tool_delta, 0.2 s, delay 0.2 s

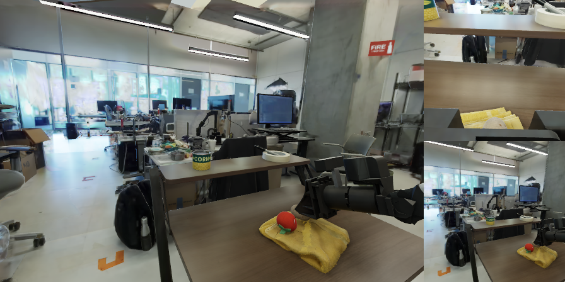R 273 288 501, -48 35 80, 86 1 51, 26. Camera 342, 1 18 98, 100 -3 0

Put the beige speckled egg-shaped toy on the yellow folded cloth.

R502500497500501500491
